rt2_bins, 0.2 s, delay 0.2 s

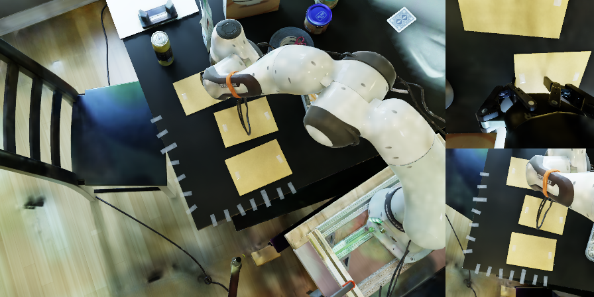R 666 194 8, 4 9 -100, 16 98 9, 74. Camera 152 485 1383, 22 -12 -97, -54 -84 -1

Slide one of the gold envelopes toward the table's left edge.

0 129 133 129 128 127 127 40
